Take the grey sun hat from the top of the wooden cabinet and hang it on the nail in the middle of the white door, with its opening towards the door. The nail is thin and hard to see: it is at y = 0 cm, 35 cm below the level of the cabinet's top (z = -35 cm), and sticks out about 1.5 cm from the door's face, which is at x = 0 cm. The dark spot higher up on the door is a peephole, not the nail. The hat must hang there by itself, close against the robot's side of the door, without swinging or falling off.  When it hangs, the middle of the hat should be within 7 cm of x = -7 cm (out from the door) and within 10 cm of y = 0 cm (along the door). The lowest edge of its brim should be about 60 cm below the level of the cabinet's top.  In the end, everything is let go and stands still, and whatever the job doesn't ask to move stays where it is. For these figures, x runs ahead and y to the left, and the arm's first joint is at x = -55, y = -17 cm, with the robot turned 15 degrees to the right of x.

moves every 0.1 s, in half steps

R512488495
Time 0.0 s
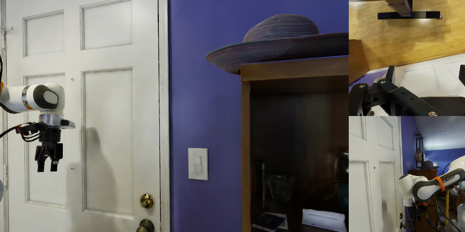C501 R377556463503597477417516553088e356465363

R525478490
R552452480
R578428467
R606396453
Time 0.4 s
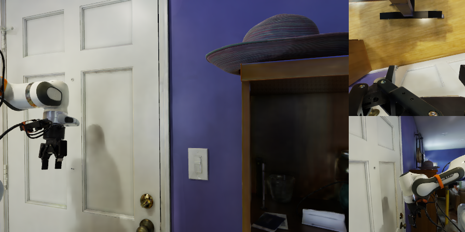C501 R383552461503597476417516553088e356465362

R624376444500498496500
R633366437500496494494
R633364435499494490494
R633366433497492488492
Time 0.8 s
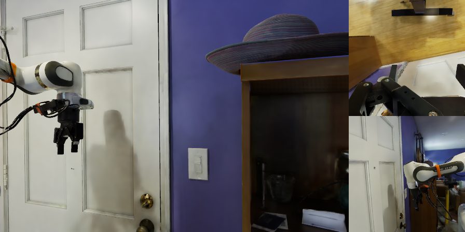C501 R401537453506597477417518553082e355466358

R631368433495490486500
R633370431495490484493
R633370431495490484495
R633372429495490482491
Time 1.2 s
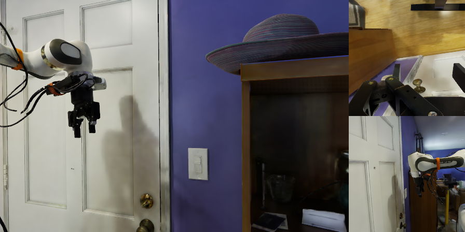C501 R424517443517596476417527549074e355467357

R633372429495488482500
R633374429492488481491
R635374429492488479500
R637376428492486477490
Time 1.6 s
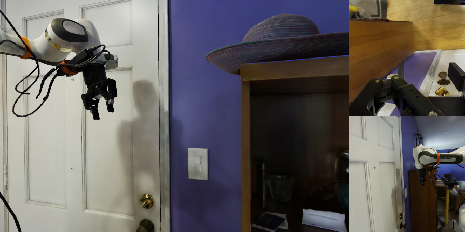C501 R443500432529593476418537543064e355466357

R639378430490486477495
R641380432492486475490
R647382436494484472495
R649384435494484472489
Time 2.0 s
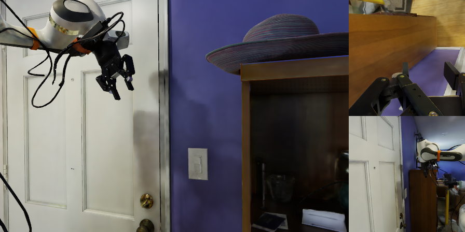C501 R463483421543587476421550536053e357466358

R651386433492484471494
R653390431492484471488
R655392431491482469494
R657400429491482469489
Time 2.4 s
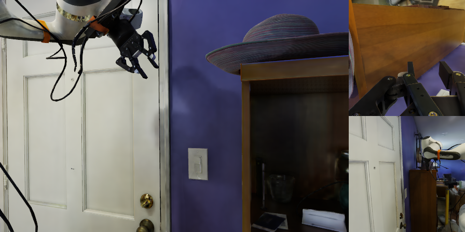C501 R485469410558578478427562529040e360465359

R659404429491482467494
R647424434492484471490
R636442441492488475495
R607468457493492483500
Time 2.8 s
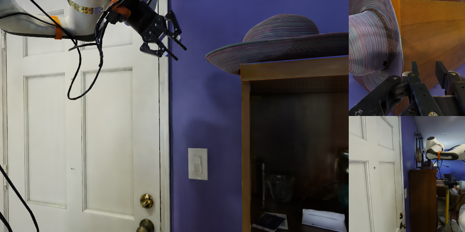C501 R505460400570569481435573523031e364464360

R584484471493494489500
R553490486493496493500
R532488493496498494500
R520484496496498496500
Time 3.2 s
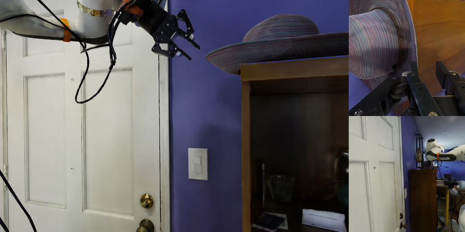C501 R512461398572567481436574521031e367464361

R514480495
R511480493
R511482493
R512488495
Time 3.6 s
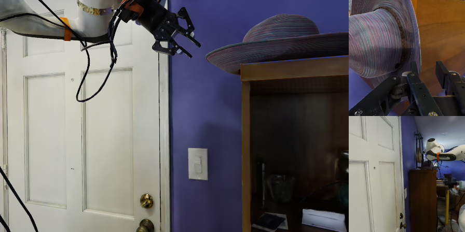C501 R513459398573566481437575520031e367464362

R510492495
R506498498
hold
hold
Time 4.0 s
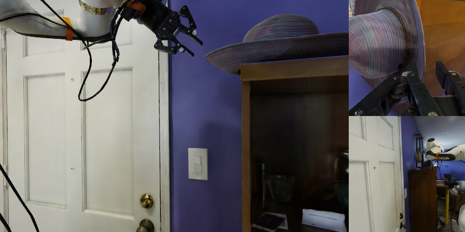C501 R514458397573565481437576519031e368463363

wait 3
R506508496
R511514489
R527530484500496500500
R538544479500492500500
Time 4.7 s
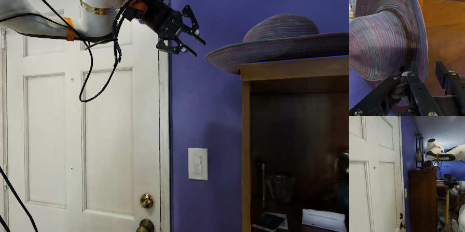C501 R516459396574565481438576518031e368463363

R547556482500492500500
R547562486502494502500
R538554495
R528544504
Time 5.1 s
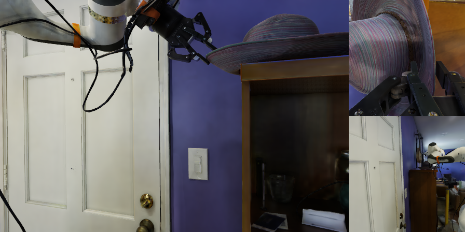C501 R524466391574564481438577517031e370463363

R515530511502496502494
R505522514504496502494
R497516512504496502495
R495514510
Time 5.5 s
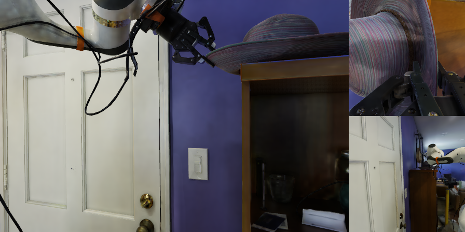C501 R526467392575564481438577516025e371463364

R493514509
R493514509
R493512509
R493508507
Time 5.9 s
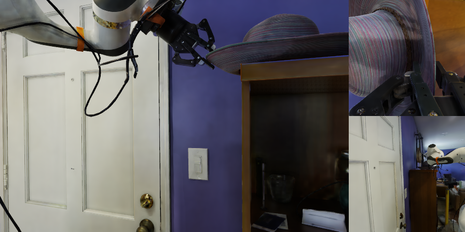C501 R526468393574564482438576516025e371463364

R492504503
R494502500
R496500500500500500475
R498500502500500500475
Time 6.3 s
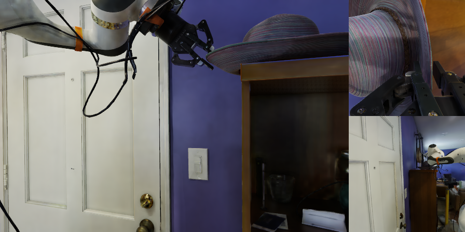C501 R525469393574565483437576517018e371463363

R500500502500500500477
R500500502500500500488
R500502500500500502493
R500502500500502502493
R500502500500502502493
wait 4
R498484500
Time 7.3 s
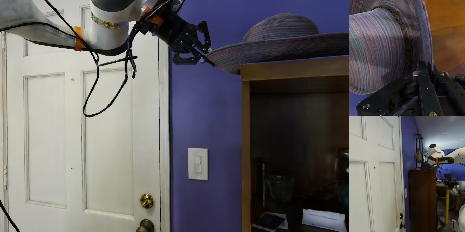C501 R525468393575565484437576516007e371463363

R496466502
R479438508
R465414511
R457414514
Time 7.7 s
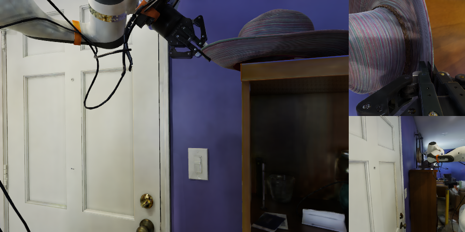C501 R521463394573567484436574518007e371463363

R455422514
R468444507496498496493
R482464500
R494474495
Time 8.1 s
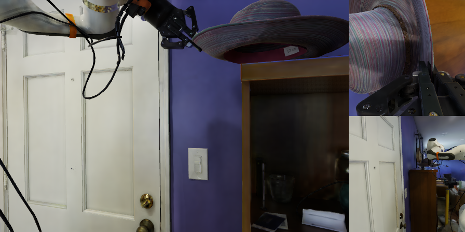C501 R517458397573567484436574518007e370463363

R497480492
R500478494
R500478494496498496493
R500480494
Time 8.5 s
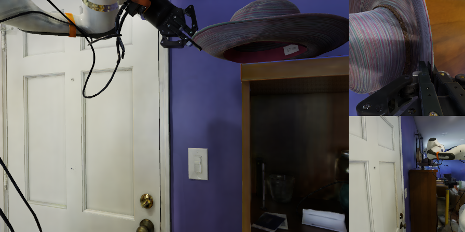C501 R517457396573566484436575517007e370463363

R500484494
R500490496
R500496496
R500500496
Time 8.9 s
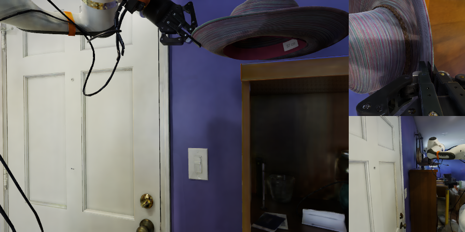C501 R517455396574566484437575517007e369463363

R502502496
hold
hold
hold
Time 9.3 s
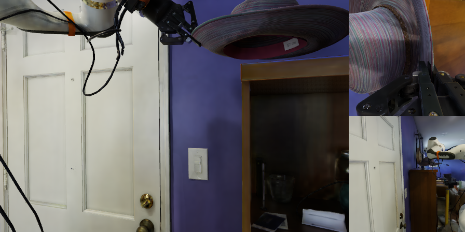C501 R517455396574565484437576516007e369463363

hold
hold
hold
hold
hold
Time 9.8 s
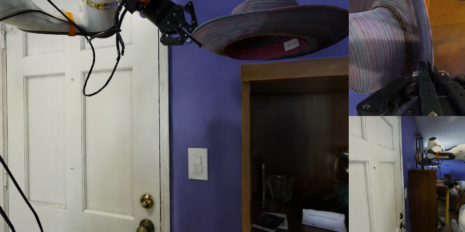C501 R517455396574565483437576516007e369463363

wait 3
R484494505
R467490513
R432486526
R401484534
